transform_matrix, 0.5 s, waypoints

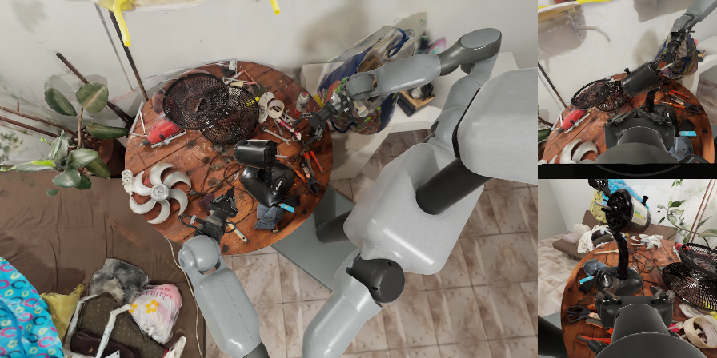R 413 -139 199, 33 72 -61, 93 -35 8, 89. L 459 223 339, 32 -75 -58, -95 -28 -17, 0. Camera 238 319 1190, 16 -22 -96, -81 -59 0
right matrix: 0.157 0.931 0.328 0.413 0.596 -0.354 0.720 -0.139 0.787 0.083 -0.611 0.199; gripper: 0.089
left matrix: 0.033 -0.946 0.321 0.459 -0.603 -0.275 -0.749 0.223 0.797 -0.169 -0.580 0.339; gripper: 0.000

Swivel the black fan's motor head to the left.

right matrix: 0.082 0.929 0.361 0.425 0.444 -0.358 0.821 -0.030 0.892 0.093 -0.442 0.158
left matrix: -0.031 -0.959 0.282 0.490 -0.558 -0.217 -0.801 0.176 0.829 -0.183 -0.528 0.316
